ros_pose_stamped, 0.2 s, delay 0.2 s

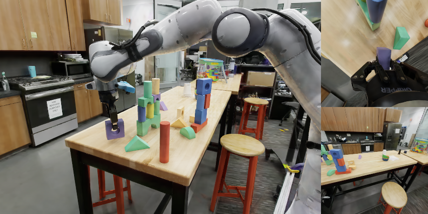R 706 138 83, -5 -11 -99, -89 46 -1, 37. Camera 88 582 399, 60 -74 -30, -77 -63 1
pose: {position: {x: 0.7060, y: 0.1385, z: 0.0826}, orientation: {x: 0.517, y: -0.854, z: 0.034, w: 0.049}}
gripper: {position: 0.0370}

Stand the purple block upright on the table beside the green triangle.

pose: {position: {x: 0.7089, y: 0.1413, z: 0.0746}, orientation: {x: 0.510, y: -0.858, z: 0.038, w: 0.051}}
gripper: {position: 0.0003}
